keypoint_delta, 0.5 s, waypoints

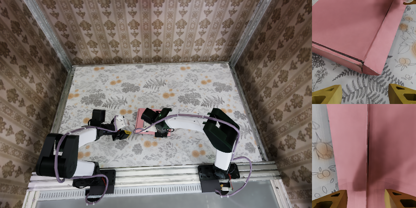R 44 893 375, 4 97 25, 7 -25 96, 33. L -139 883 375, 78 57 27, 33 -1 -94, 39. Camera 935, 1 86 52, 100 -1 0

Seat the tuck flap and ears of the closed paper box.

R502507499498501498499498507 L500500500502500495498500504
